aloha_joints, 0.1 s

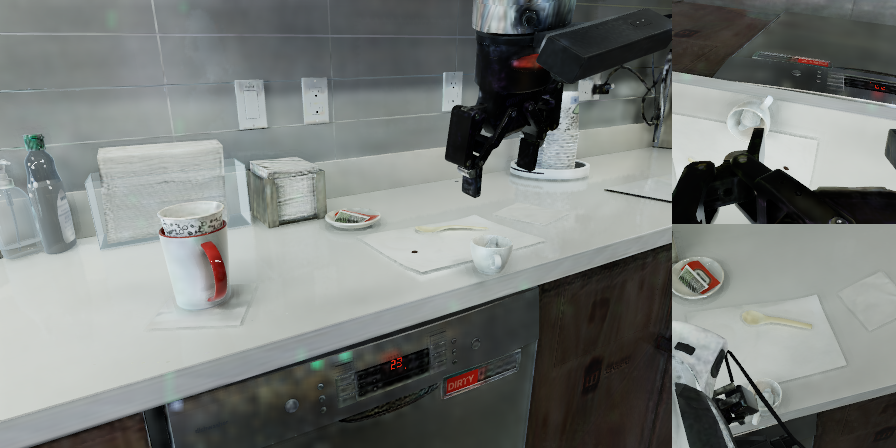R joints 0 -34 9 -156 -9 136 6, 408 30 174, 23 -16 -96, -12 97 -19, 88. Camera 32 392 286, 88 -36 -30, -39 -92 -4
[0.006, -0.589, 0.154, -2.727, -0.155, 2.376, 0.104, 1.00]

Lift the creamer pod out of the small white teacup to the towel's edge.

[-0.016, -0.562, 0.159, -2.709, -0.155, 2.379, 0.155, 0.54]
